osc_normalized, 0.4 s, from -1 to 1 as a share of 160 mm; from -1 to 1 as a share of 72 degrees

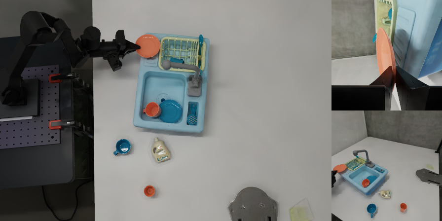R 443 173 130, 96 10 -27, -27 0 -96, 1. Camera 519 -348 1207, 1 24 -97, 100 -8 -1

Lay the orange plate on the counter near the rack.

[0.012, -0.008, -0.052, 0.000, 0.000, 0.000, 1.00]
